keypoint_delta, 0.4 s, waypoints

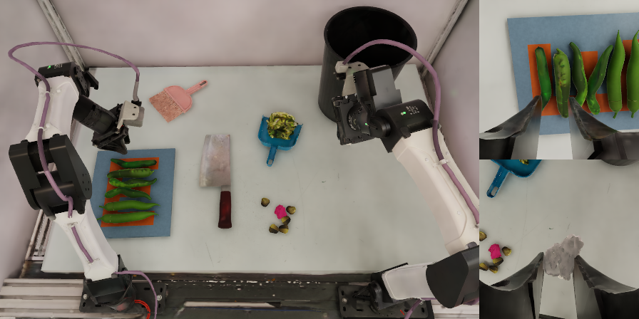R 227 714 493, -11 77 63, 97 -5 24, 27. L -308 819 531, 57 82 -2, -1 -1 -100, 26. Camera 968, -2 86 51, 100 2 0

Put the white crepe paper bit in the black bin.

R543443588529454553511457535 L500500500500500495500500504
